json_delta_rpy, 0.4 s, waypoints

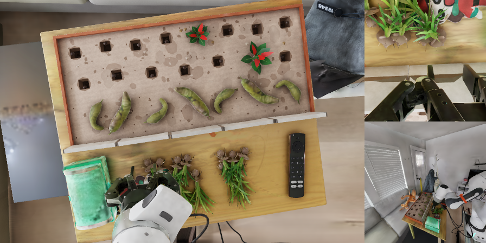R 454 150 91, 33 4 -94, -10 100 0, 42. Camera 602 102 777, -6 -5 -100, 0 -100 5

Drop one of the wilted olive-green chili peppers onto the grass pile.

{"arm": {"position": {"x": 40.4, "y": 46.6, "z": 47.8}, "rotation": {"roll": 0.6, "pitch": 7.3, "yaw": -13.5}}}
